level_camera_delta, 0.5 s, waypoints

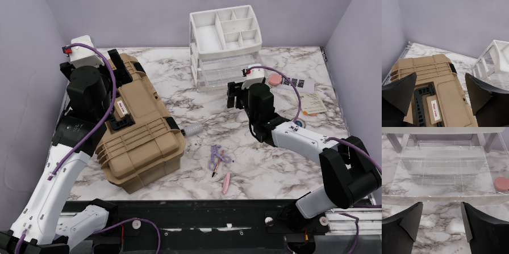R 167 790 589, -20 26 94, 98 -1 20, 67. L -232 568 504, -17 8 98, 97 -18 19, 87. Camera 952, 0 87 49, 100 0 0

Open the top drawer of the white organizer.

R505503479500502499497 L500500500
